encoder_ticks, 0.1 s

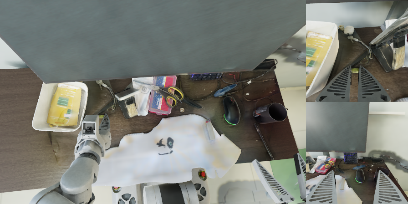R joints -144 4 8 -167 4 -25 7, 357 -253 231, 93 1 -36, 2 -100 1, 119. L joints 68 46 15 -113 -69 50 33, 577 257 18, 66 -8 -74, -11 -99 0, 21. Camera 398 158 772, 28 -14 -95, -11 -99 11
413,2088,2142,144,2094,1765,2123,119,2824,2575,2223,764,1263,2622,2418,21

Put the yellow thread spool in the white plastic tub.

413,2088,2142,144,2094,1765,2123,119,2821,2577,2206,747,1238,2644,2436,15
